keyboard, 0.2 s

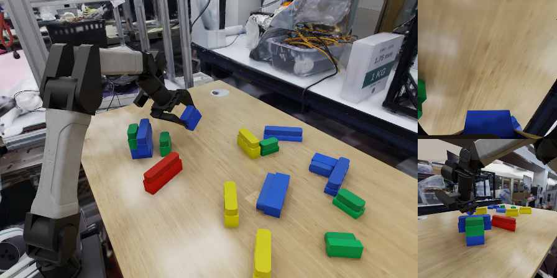R -83 415 760, 45 85 28, 47 -49 73, 60. Camera 514, -3 55 83, 100 5 0

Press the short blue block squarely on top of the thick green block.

> a13 f1 s8 k5 q6 j1 x41
